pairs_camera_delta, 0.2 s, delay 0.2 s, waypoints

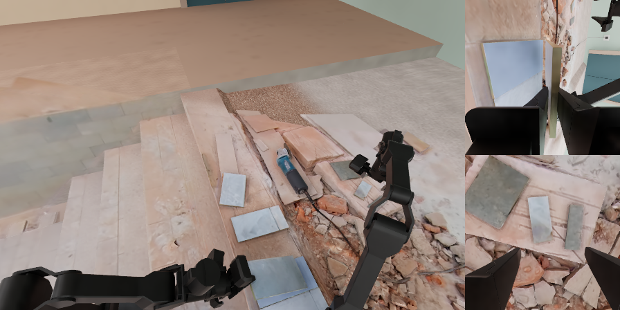R 529 104 877, 26 47 84, 66 55 -51, 69. L 49 341 635, 85 15 51, 45 -70 -55, 6. Camera 828, -1 -69 -73

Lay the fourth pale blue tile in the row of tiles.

R: position x=+1 y=+1 z=+0 rotation rx=+0.1 ry=+0.1 rz=+0.2 grip=+1 | L: position x=+10 y=-30 z=+41 rotation rx=+0.0 ry=-0.2 rz=+0.0 grip=-6
